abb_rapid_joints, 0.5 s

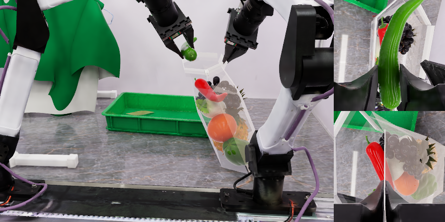R joints 11 56 72 -60 -10 19, 231 -217 281, 67 31 -67, 9 -94 -34, 1. L joints -67 112 128 -70 -28 -80, 227 -112 301, 63 -30 -72, 18 -84 51, 26. Camera -733 -149 489, 93 8 -35, 9 -100 0
T_ROB_R: MoveAbsJ [10.7,55.9,72.4,-59.8,-9.7,18.6], vmax, fine, tool0;
T_ROB_R: g_MoveTo 1.5;
T_ROB_L: MoveAbsJ [-67.3,111.9,128.2,-70.5,-28.0,-79.7], vmax, fine, tool0;
T_ROB_L: g_MoveTo 25.8;

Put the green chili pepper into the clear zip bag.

T_ROB_R: MoveAbsJ [10.7,55.9,72.4,-59.8,-9.7,18.5], vmax, fine, tool0;
T_ROB_R: g_MoveTo 0.0;
T_ROB_L: MoveAbsJ [-68.7,111.7,116.9,-56.6,-31.8,-82.8], vmax, fine, tool0;
T_ROB_L: g_MoveTo 0.0;
